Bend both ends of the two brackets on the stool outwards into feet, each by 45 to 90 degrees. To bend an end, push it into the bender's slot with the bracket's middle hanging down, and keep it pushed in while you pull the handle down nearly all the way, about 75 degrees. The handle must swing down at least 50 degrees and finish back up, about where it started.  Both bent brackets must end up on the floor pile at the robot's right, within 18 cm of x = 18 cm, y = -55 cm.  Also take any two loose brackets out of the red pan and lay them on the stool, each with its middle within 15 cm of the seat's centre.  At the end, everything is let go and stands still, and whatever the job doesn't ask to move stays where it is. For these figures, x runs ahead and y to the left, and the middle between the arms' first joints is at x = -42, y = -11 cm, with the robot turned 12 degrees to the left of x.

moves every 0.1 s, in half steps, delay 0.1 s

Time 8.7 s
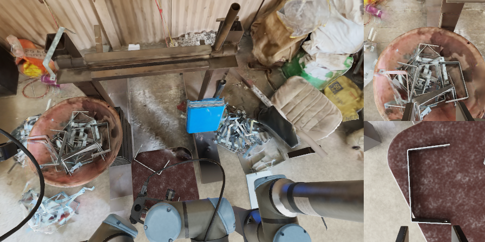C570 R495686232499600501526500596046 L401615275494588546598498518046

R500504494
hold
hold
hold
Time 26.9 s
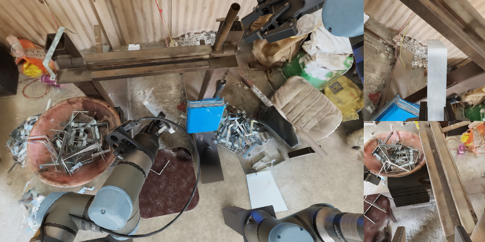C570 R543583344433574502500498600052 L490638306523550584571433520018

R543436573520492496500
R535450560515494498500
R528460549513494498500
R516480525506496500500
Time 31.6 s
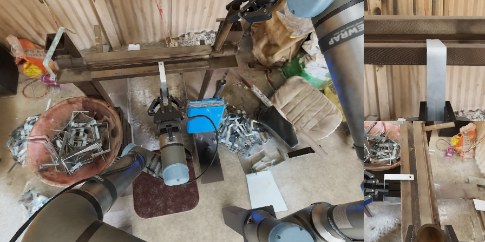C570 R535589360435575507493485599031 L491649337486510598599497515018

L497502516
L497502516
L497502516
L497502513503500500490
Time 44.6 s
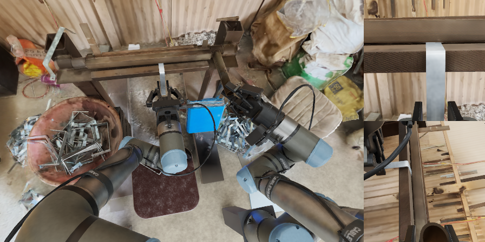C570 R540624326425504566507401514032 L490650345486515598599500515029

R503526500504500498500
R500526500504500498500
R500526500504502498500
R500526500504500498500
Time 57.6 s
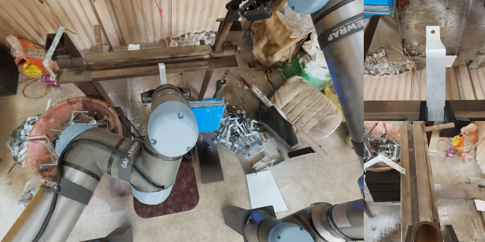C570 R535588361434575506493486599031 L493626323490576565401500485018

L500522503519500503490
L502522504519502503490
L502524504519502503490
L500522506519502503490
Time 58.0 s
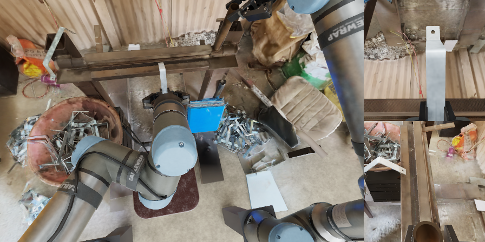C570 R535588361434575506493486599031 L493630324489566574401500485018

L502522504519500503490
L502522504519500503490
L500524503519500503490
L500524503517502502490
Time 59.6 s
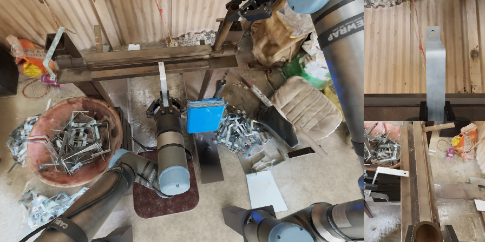C570 R535588361434575506493486599031 L492642329487529595401501486018

L499518507513502503490
L498518509514502502490
L498522511517500502490
L500518508511500502490
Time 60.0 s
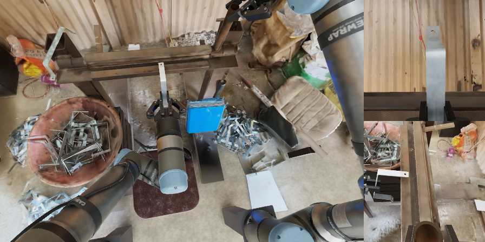C570 R535588361434575506493486599031 L492645331487520597401500486018

L499514513509500502490
L501512514507500501490
L497516519507500501490
L498516517507500501490
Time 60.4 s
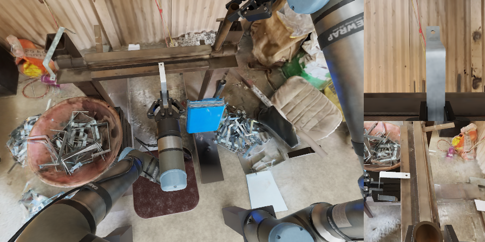C570 R535588361434575506493486599031 L492647333486513598401500486018

L497516519507500501490
L498514517507500501490
L497510519
L497506521
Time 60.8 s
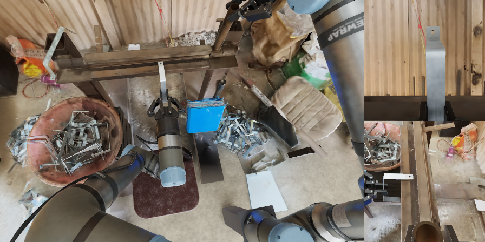C570 R535588361434575506493486599031 L491650336486509599401501486018

L500502516
L498504514
L498504514
L498504514
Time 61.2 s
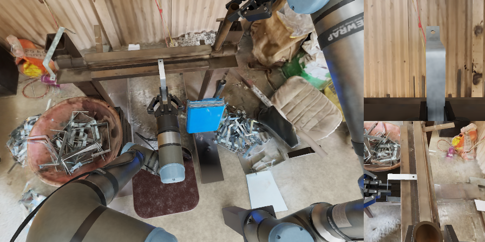C570 R535588361434575506493486599031 L491650339486509599401501486018

L498502514501500501490
L498502514504500501490
L498502517
L498504514504500501490
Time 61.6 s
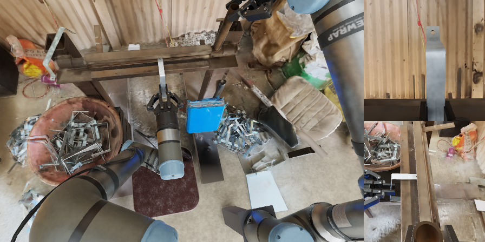C570 R535588361434575506493486599031 L490650341486507599401500486018

L499502510
L500502508504500501490
L500502508506500500490
L499504510507500501490
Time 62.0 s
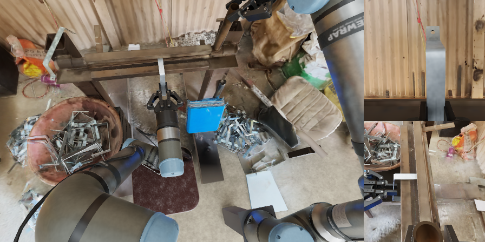C570 R535588361434575506493486599031 L490650343486504599401500486018

L498502509507500501490
L498502509
L499500507504500501490
L500500506
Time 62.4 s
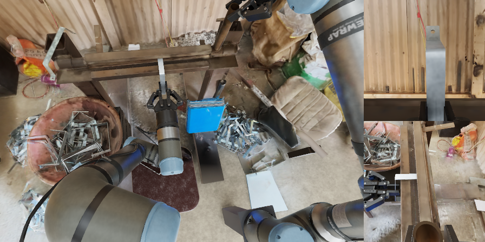C570 R535588361434575506493486599031 L490650345486501599401500486018

L500500506504500501490
L500500506
L500498506504500501490
L499498504
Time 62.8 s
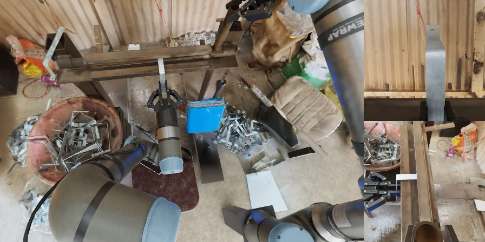C570 R535588361434575506493486599031 L490650345486499599401500486018

L498496506504500501490
L500500500500500500490
hold
hold
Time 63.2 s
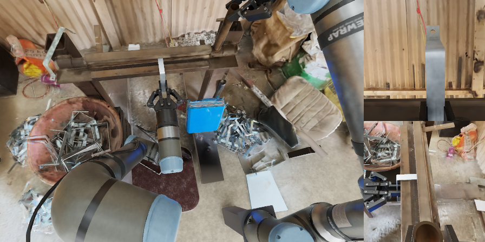C570 R535588361434575506493486599031 L490650346486498599401499486018

hold
hold
R501502493504500501500 L499500504504502501490
R503504484510500501500 L499502510510502501490
R504504474516500503500 L498504511511502502490
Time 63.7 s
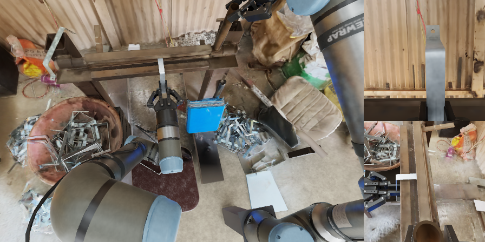C570 R535589361434575507493485599031 L490651346486497599401499486018

R504504469519500503500 L499504510510500501490
R504504466520500504500 L498502506509500502490
R504506466521500503500 L498502506509500502490
R501502477514500502500 L499500504507500501490
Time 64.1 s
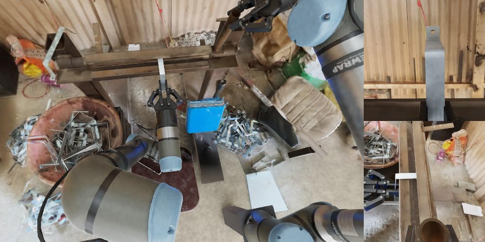C570 R536590356432572516494473596031 L490652347487491599401499487018

R501504477513500501500
R501506474514500502500 L497500503499500499490
R502512467519500503500
R502512467520500504500
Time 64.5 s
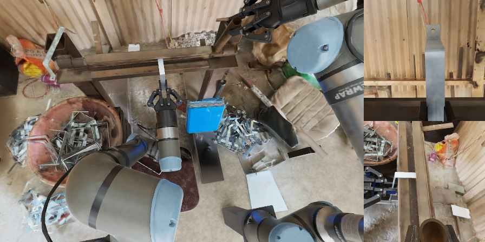C570 R537591352432569523494463593031 L490652347487489599401499487018

R501508477514500502500
R501510477513500501500 L499500501
R501510477514500502500
R502516467519500503500 L500500500
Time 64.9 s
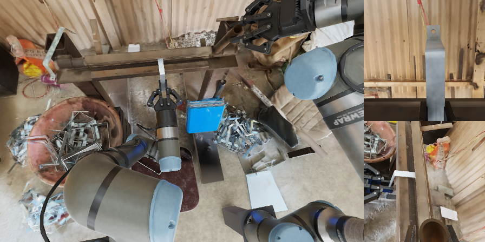C570 R538593348431565530495454588031 L490652347487490599401499487018

R502516467520500504500 L500500500497500500490
R501510477511498502500
R500512479511498502500
R499512480513498501500 L500500500
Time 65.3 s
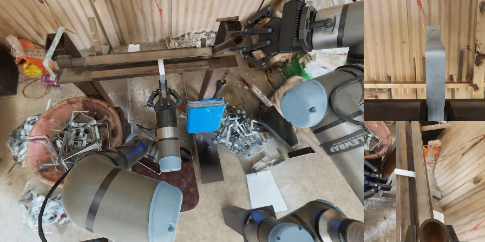C570 R538596344429560537496444583031 L490652347487491599401499487018

R501518474517500502500
R500516476514500502500
R501516477513500503500 L500500500497500500490
R499510483509498502500
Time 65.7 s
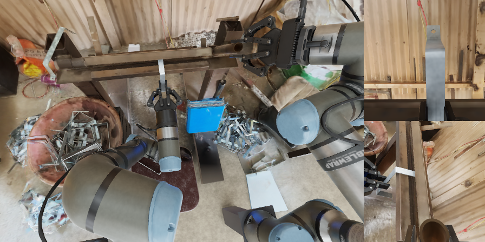C570 R539599341429555543497436577031 L490652347487491599401499487018

R499510486507498501500 L499498499497500500514
R498510487507498501500 L500498497499500499511
R499512486510500501500 L500498497499500499511
R499512486509500502500 L500502500496500499500
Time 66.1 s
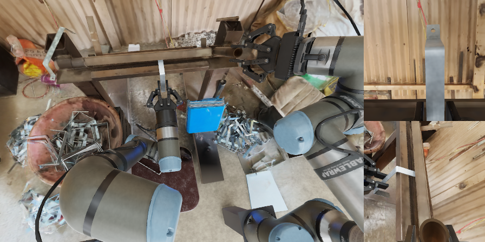C570 R539600339428552546498432573031 L489652347487493599401499487028

R499512486507500501500 L500502500
R498510487504498501500
R498510490506498500500 L501500499
R498508490 L501502499497500500500
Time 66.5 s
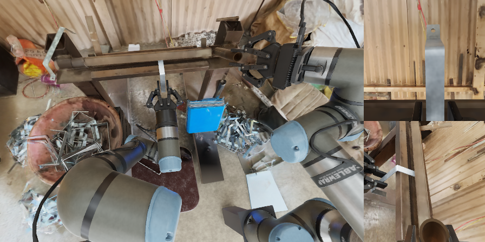C570 R539602337428549549498428569031 L489651347487494599401500487029

R498508490504500501500
R498508490504500501500
R498508490
R498508490503498500500 L499498499497500500500
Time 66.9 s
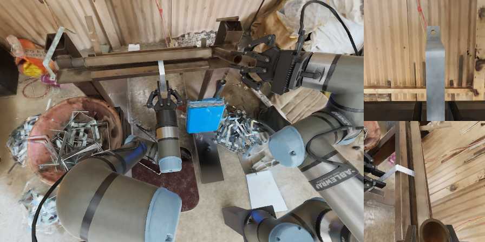C570 R540603336428546551499425567031 L490652347487495599401499487029

R497506492 L500498497
R498506493 L500498497494500498500
R498504493501498501500 L500500497491498498500
R498506493 L501498496489498498500
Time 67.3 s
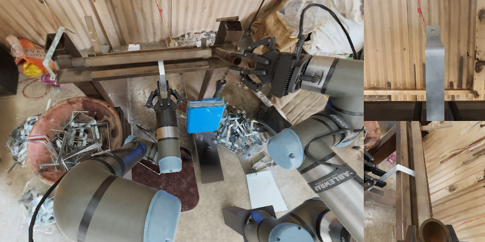C570 R540603336427546551499424565031 L490652346487498599401500487029

R498506493503500500500 L501498496490498499500
R498506493 L501496496490500499500
R498506493503500500500 L501498496489500498500
R498506493 L501496493489500498500
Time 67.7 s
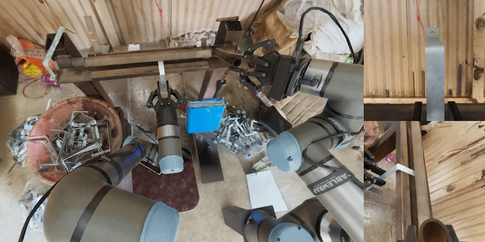C570 R540604335428544553499423564031 L490651346486504599401500486029

R498506493 L501498496489498498500
R498506493 L500498494491498498500
R497504495
R497502495
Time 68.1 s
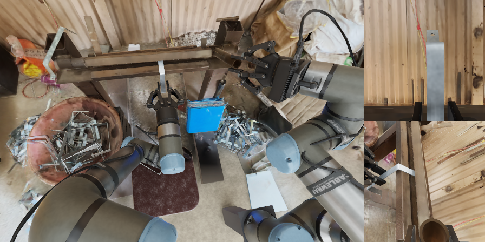C570 R540605335427544553499422563031 L490651345485510598401500485029

R497502495
R497502495
R496502496
R496502496
R498502496
R498502496
R498508493504498501500
R497514489510498501500
R498518487511498502500
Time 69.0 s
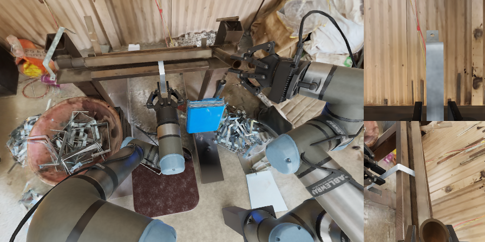C570 R540605335427542554499421562031 L490651345485511598401500485029

R497516489507500501500
R497516492504500501500
R495516493506500500500
R495518493506498500500
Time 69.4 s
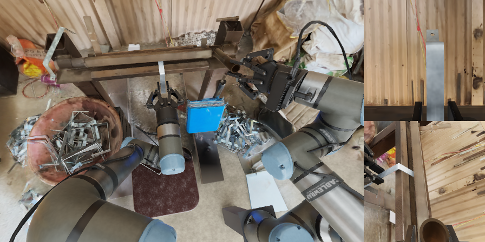C570 R540607333427538556501417556031 L490651345485511598401500485029

R494518495506498500500
R495520493504498501500
R498522493504500501500
R501522493504500498500
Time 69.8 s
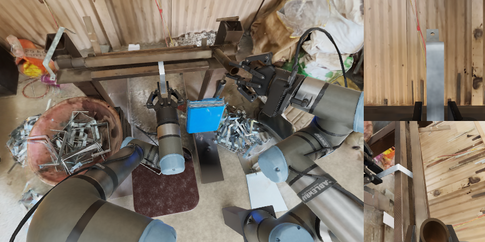C570 R539608332426534558501415552031 L490651345485511598401500485029

R500520494504500498500
R500520494504500498500
R500522494504500501500
R500522494504500501500
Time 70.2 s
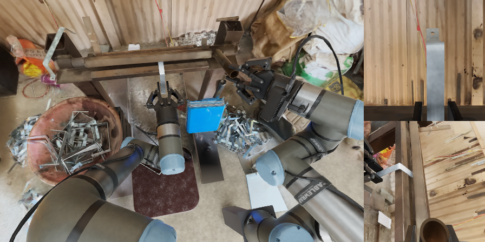C570 R539610331426531559502412548031 L490651345485511598401500485029

R500522494506500500500
R500522494
R500522494504500498500
R500522494503500500500
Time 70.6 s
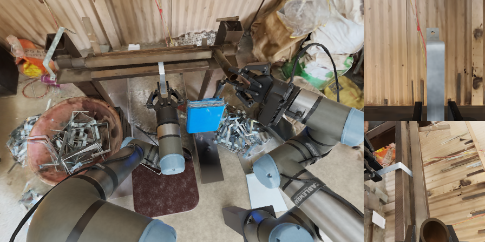C570 R540612330426528561502410544031 L490651345485511598401500485029

R500522494506500500500
R500522494504500498500
R500522494506498500500
R500522494504498501500
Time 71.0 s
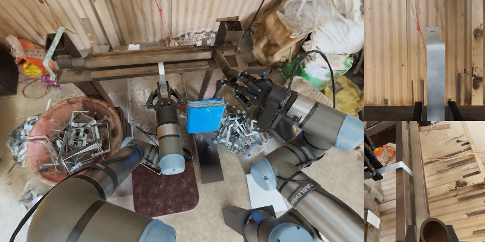C570 R540613329426524562503408540031 L490651345485511598401500485029

R498522496504498501500
R498522496504500498500
R498522496504500498500
R500524494504500498500
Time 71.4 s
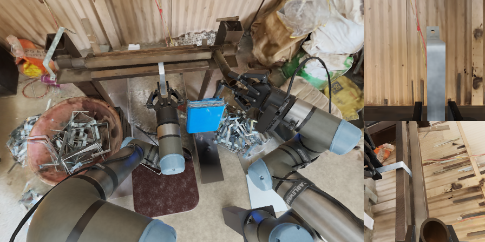C570 R540615329425520563504406535032 L490651345485511598401500485029

R498522496503500500500
R498522496503500500500
R497522497503500500500
R497524497506500500500
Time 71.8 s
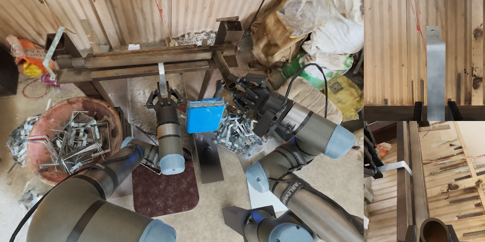C570 R540617328425517564505405531032 L490651345485511598401500485029

R497524497
R500524497504500498500
R500524497504500498500
R500524497506500500500
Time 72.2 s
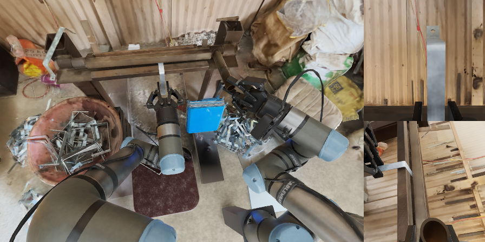C570 R540619327425514565505404527032 L490651345485511598401500485029

R500524497503500500500
R500524497503500500500
R499524499504500498500
R497524500504500498500
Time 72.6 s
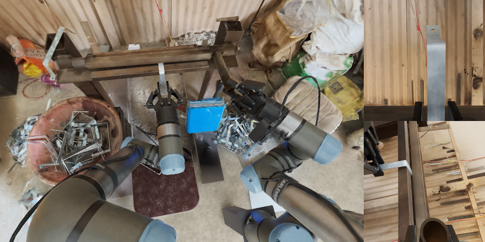C570 R540621327425510565506403522032 L490651345485511598401500485029

R497524500504500498500
R499524499503500500500
R499524499504500498500
R500524500504500498500
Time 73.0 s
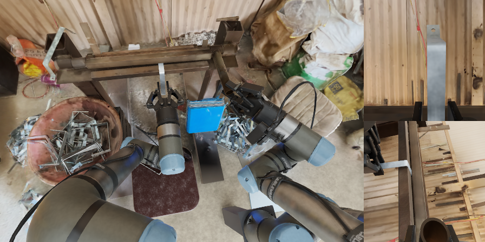C570 R540623327425506566507402517032 L490651345485511598401500485029

R500524500504500498500
R500524500503500500500
R501524499503500500500
R500526500504500498500
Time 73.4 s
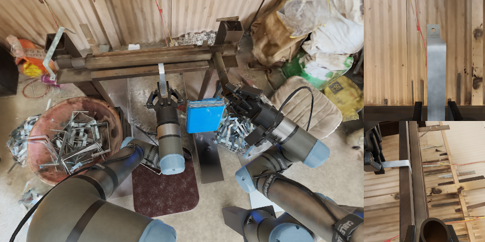C570 R540625326425503566508401513032 L490651345485511598401500485029

R500524500504500498500
R497524500504500498500
R497524500503500500500
R499524501503500500500
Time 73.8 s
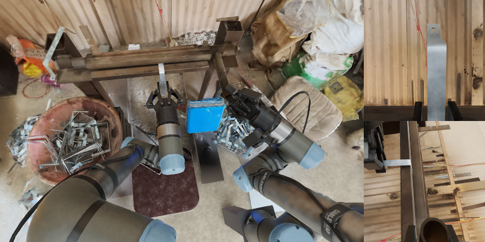C570 R540627326425499566508401508032 L490651345485511598401500485029

R499524501503500500500
R499520501
R499516501
R500498503488500495500
